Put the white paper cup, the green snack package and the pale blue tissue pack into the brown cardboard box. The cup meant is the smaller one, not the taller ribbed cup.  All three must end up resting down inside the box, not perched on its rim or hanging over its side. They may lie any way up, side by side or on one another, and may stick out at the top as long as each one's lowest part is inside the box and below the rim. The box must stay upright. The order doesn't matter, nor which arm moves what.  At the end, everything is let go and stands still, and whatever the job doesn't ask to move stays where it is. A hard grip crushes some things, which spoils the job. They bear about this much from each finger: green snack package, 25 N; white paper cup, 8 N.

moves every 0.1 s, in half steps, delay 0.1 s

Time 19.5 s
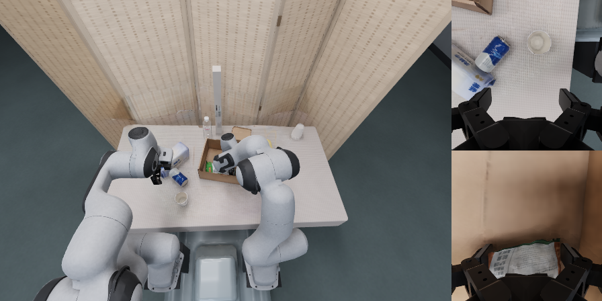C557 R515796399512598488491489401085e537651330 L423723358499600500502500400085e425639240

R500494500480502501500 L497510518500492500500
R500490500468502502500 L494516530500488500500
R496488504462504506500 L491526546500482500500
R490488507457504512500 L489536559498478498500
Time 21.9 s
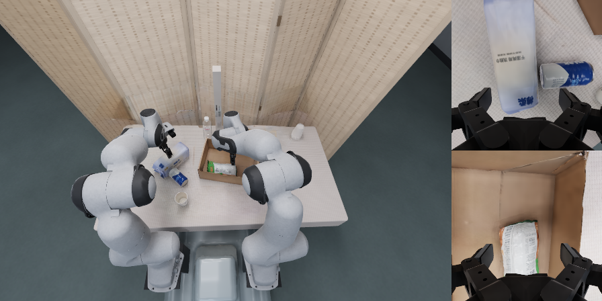C557 R515764403508597478490479403085e541642318 L413753409501600497569497427085e422636305

R499492490 L496518538500488498500
R498496494 L496516536500488498500
L496516536500488498500
L496514530500490498500
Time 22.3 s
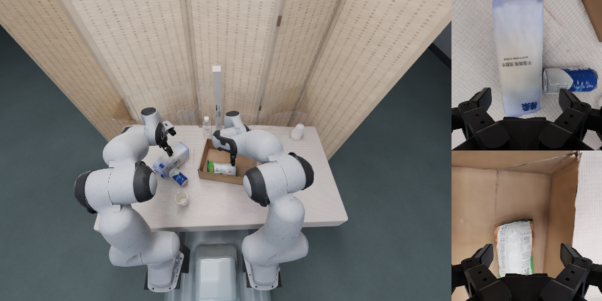C557 R515762401506597477491478403085e542641316 L412755413501600497572497431085e421637308

R500504504 L496514528500492498500
R500504504 L496514528500492498500
R500502504 L497512524500492498500
R500502504 L497510522500494498500
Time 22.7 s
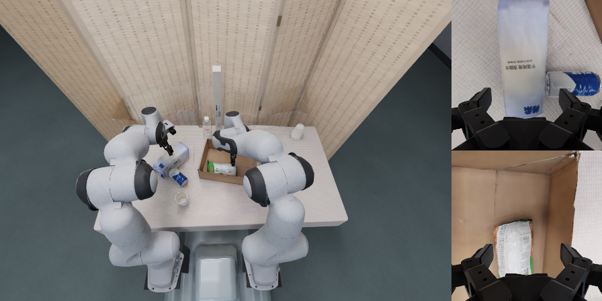C557 R515762401506597477491478403085e542641316 L412756414501600497574497432085e421638310

R500502504 L497508518500494498500
R500502504 L497508516
R500502504 L497508514
R500502504 L497508514
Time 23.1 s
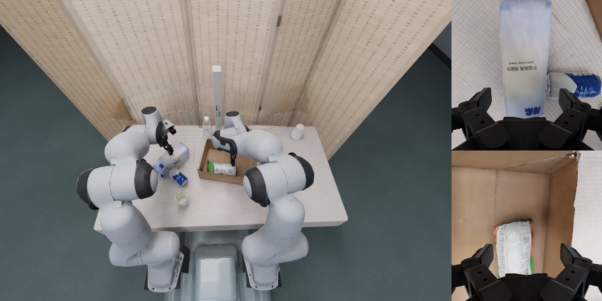C557 R515762401506597477491478403085e542641316 L412756415502600497574497433085e421639311

R500502504 L499506514
R500502504 L499506510
R500502504 L500504506
R500502504
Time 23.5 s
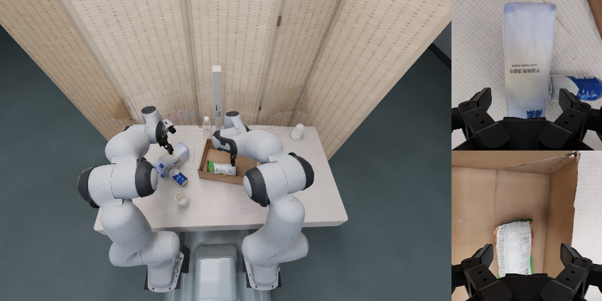C557 R515762401506597477491478403085e542641316 L412757417502600497575496434085e421639313

R500502504
R500502504 L500496498
R500502504 L500496498
R500502504 L500496498
R500502504 L500496498
L500498498
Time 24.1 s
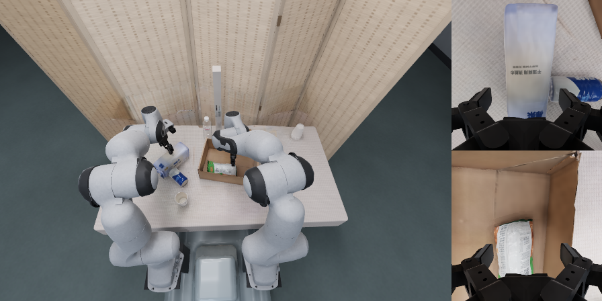C557 R515763401506597477491478403085e542641316 L412757417502600497575496434085e420640313

L500498498
L500498498
L500498498
L500498498
R502496498 L500502494
R506492496 L498506492
R513484491500498500500 L495518486
R521474485502496502500 L489530481
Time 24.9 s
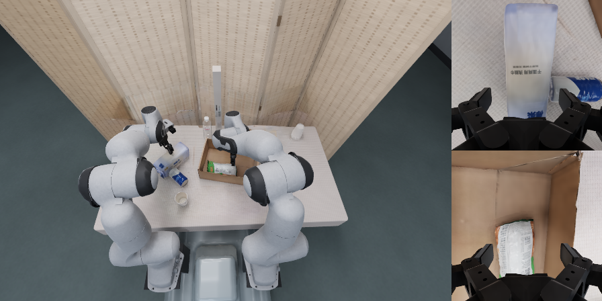C557 R515763402506597477490478403085e542641316 L411757417502600497575496434085e420640313

R533462476504494502500 L485544473502502500500
R544450466504494502500 L484556467500504500500
R559440451506492504500 L484560467
R569436440506490504500 L486562469500506498500
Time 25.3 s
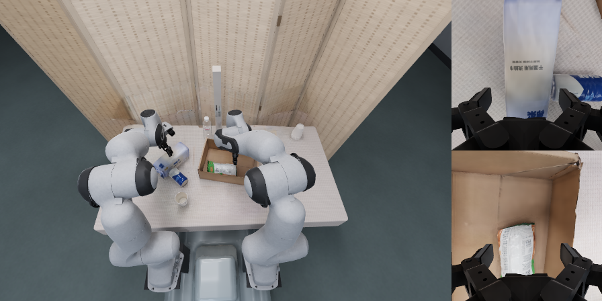C557 R520759402506598479493479402085e543639313 L409763414502600497576496435085e420640314

R578440430508490504500 L489558479500506498500
R580444424508490504500 L493554486500506498500
R583452420510490507500 L497550490500506500500
R583458420510488507500 L500548494
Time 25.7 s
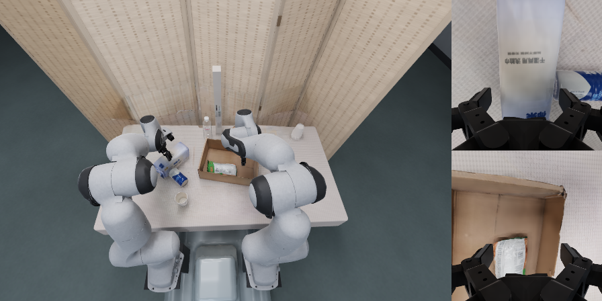C557 R531752396506598482498482402085e546635302 L408769411503600497576496435085e419641315

R582464422512488507500 L502546496
R582468426514488507500 L502546496
R580470426514488507500 L502544496
R578470426514488507500 L502542496
